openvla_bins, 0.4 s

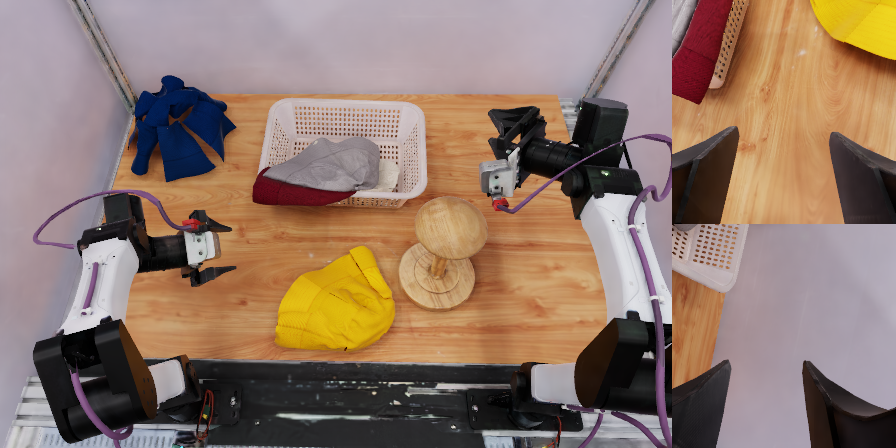R 270 -162 847, -71 -35 61, -21 -72 -66, 54. L -200 45 916, 86 -9 50, 18 97 -14, 68. Camera 951, -2 -51 -86

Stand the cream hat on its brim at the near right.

128 128 129 127 128 128 160 127 105 137 185 122 134 201
